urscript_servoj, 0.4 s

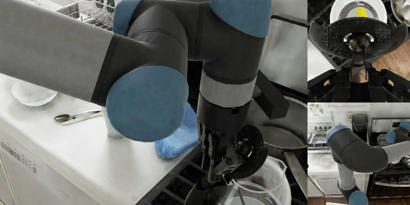R joints -226 -87 107 -108 -90 -20, 430 -255 212, -3 2 -100, -44 -90 0, 20. Camera 68 -519 684, 52 60 -61, 75 -66 0
servoj([-3.9448, -1.5172, 1.8624, -1.8794, -1.5763, -0.3450])
rq_move(194)

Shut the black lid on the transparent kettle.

servoj([-3.8541, -1.0714, 1.2960, -1.1314, -1.7293, -0.2004])
rq_move(255)
